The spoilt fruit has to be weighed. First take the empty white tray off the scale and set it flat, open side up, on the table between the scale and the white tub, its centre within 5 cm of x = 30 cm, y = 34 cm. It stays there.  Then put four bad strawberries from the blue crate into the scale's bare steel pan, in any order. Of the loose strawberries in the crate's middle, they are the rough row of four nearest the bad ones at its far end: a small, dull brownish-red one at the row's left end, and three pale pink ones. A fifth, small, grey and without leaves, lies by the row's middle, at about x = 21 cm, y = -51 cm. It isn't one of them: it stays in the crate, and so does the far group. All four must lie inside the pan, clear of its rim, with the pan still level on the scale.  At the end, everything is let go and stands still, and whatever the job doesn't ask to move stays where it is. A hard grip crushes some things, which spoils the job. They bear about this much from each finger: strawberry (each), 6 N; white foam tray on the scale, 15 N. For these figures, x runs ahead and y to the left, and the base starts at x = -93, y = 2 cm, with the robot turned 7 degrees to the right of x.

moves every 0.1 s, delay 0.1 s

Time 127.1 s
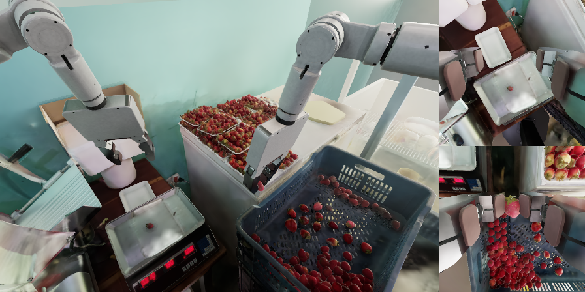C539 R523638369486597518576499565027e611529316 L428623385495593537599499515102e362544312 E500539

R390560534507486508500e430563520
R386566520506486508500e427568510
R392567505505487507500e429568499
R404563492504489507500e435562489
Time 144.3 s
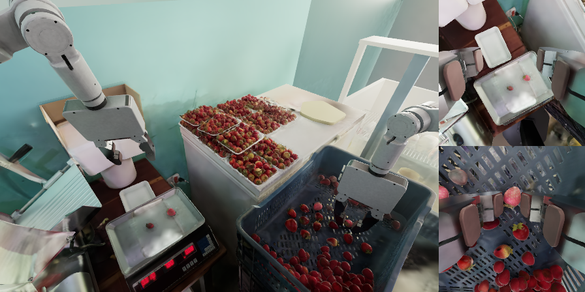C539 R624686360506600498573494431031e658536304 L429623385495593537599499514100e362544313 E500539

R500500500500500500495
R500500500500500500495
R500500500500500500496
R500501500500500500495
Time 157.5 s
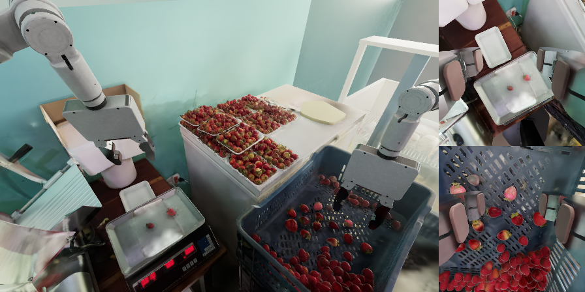C539 R624669360507600498572493431101e658528300 L429623385495593537599499514100e362544313 E500539

hold
hold
hold
hold
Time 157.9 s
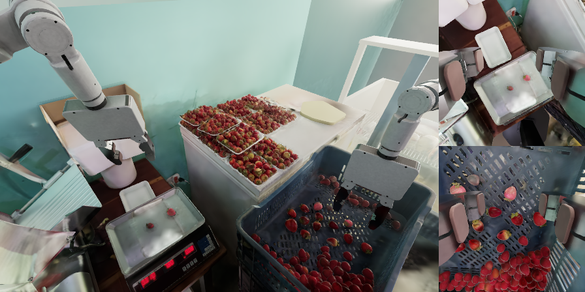C539 R624669360507600498572493431101e658528300 L429623385495593537599499514102e362544313 E500539

hold
hold
hold
hold
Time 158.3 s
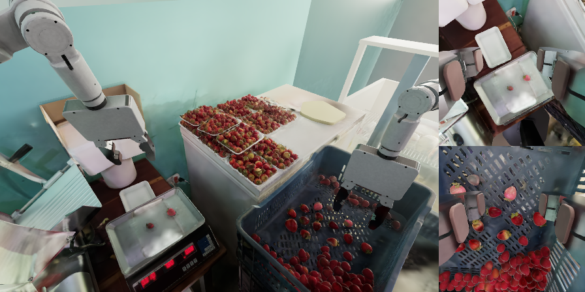C539 R624669360507600498572493431101e658528300 L429623385495593537599499514101e362544313 E500539

hold
hold
hold
hold
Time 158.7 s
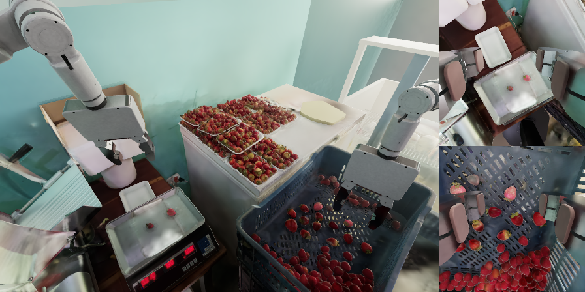C539 R624669360507600498572493431101e658528300 L429623385495593537599499514102e362544313 E500539

hold
hold
hold
hold
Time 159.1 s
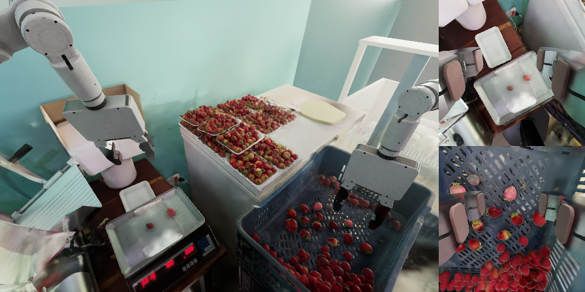C539 R624669360507600498572493431101e658528300 L429623385495593537599499514101e362544313 E500539

hold
hold
hold
hold
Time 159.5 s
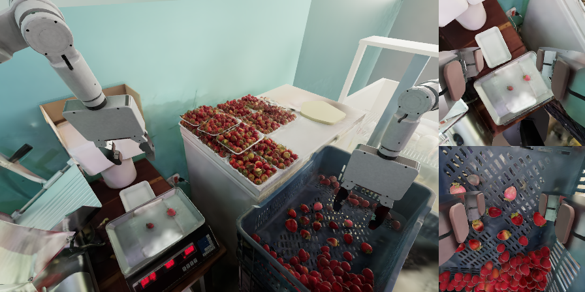C539 R624669360507600498572493431101e658528300 L429623385495593537599499514100e362544313 E500539

hold
hold
hold
R499504501500505500495
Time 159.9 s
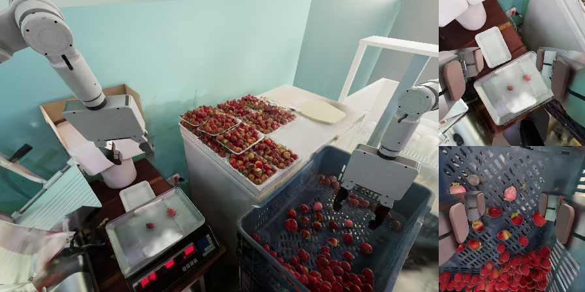C539 R624669360507600498572493431101e657528300 L429623385495593537599499514102e362544313 E500539

R497508502501509500495
R498511501501506500495
R500512500500501500495
R501513499500500500495
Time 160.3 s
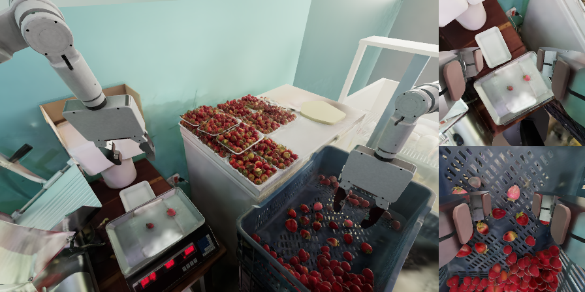C539 R622673361506600498566494425088e657529301 L429623385495593537599499514100e362544313 E500539

R501512499500500500495
R501508499500500500495
R501508499500500500495
R501508500500500500512
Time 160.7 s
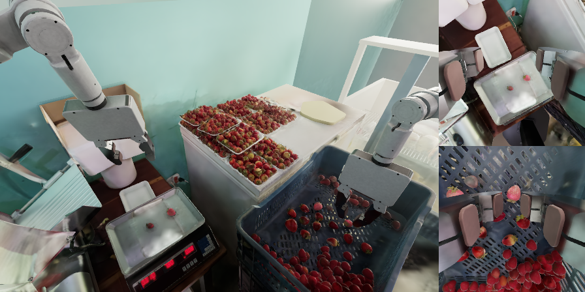C539 R622677361506600498567495426066e657531302 L429623385495593537599499514102e362544313 E500539

R500508499499500500495
R500505500500500500496
R500505500500500500495
R501506499
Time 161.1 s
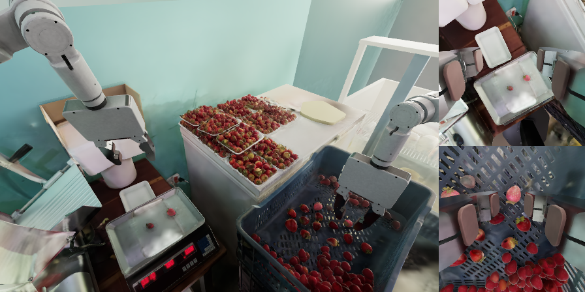C539 R623679361506600498566494425047e657532303 L429623385495593537599499514101e362544313 E500539

R501506499
R500505500
R500504500
R501504500
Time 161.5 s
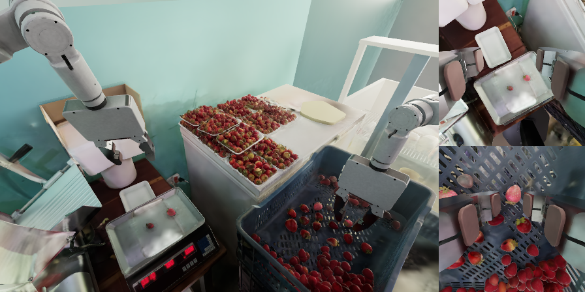C539 R623681361506600498566494425050e657533303 L429623385495593537599499514101e362544313 E500539

R501504500
R500504500
R500503500
R500503499
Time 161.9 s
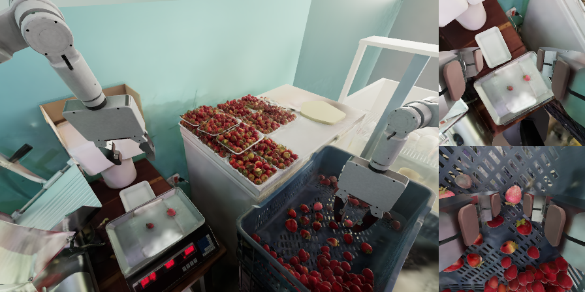C539 R623683361506600498566494425050e657534304 L429623385495593537599499514101e362544313 E500539

R500502500
R500502500
R500503500
R500503500
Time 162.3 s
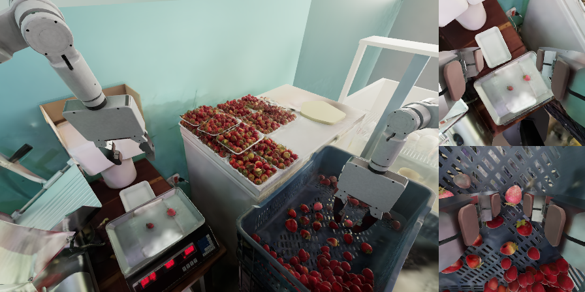C539 R623684361506600498566494426050e657535304 L429623385495593537599499514100e362544313 E500539

R501502499
R501502500
R500502500500500500495
R500502500500500500495
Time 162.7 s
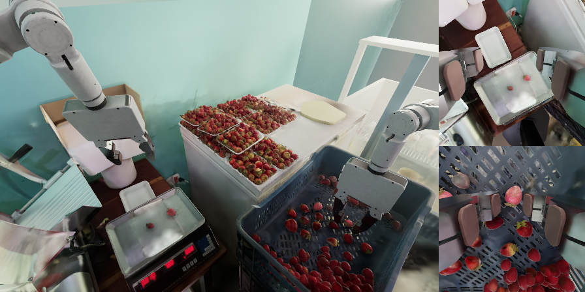C539 R623685361506600498566494425041e657535304 L429623385495593537599499514102e362544313 E500539

R500502500
R500503499
R500502499500500500495
R500501500500500500495
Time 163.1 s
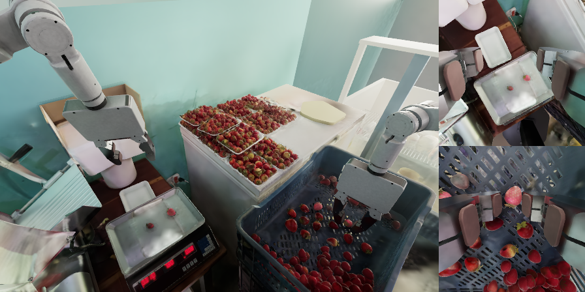C539 R623686361506600498566495425038e657535304 L429623385495593537599499514100e362544313 E500539

R500501500500500500495
R500501500500500500495
R500500500500500500495
R500500500500500500495
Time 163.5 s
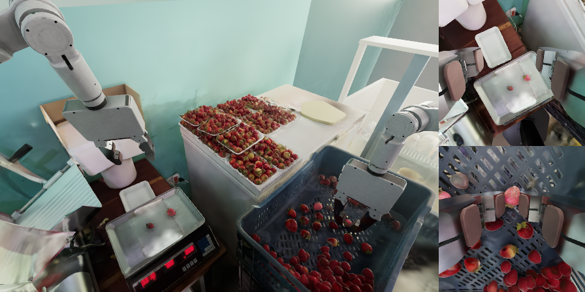C539 R623686361506600498567494426025e657536304 L429623385495593537599499514102e362544313 E500539

R500500500500500500496
R500500500500500500495
hold
hold
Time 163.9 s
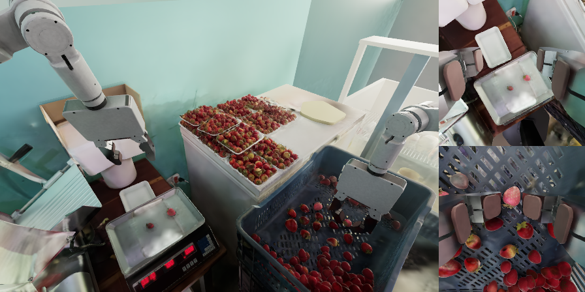C539 R623686361506600498567494426022e657536304 L429623385495593537599499514100e362544313 E500539

hold
hold
hold
hold
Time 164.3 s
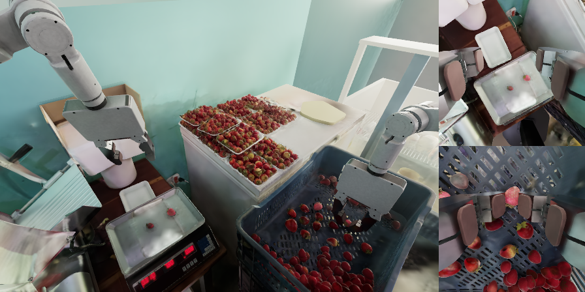C539 R623686361506600498567494426022e657536304 L429623385495593537599499514102e362544313 E500539

hold
hold
hold
hold
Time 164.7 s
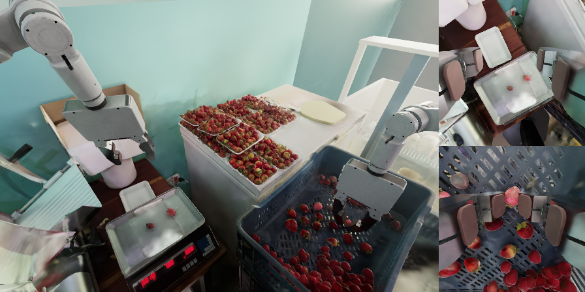C539 R623686361506600498567494426022e657536304 L429623385495593537599499514101e362544313 E500539

hold
hold
hold
hold
